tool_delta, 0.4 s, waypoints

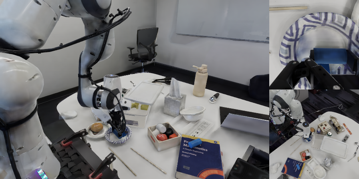R -112 617 715, 0 100 0, -62 0 78, 60. Camera 649, -1 44 90, 100 2 0

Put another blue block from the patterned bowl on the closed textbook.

R491481437500500500460
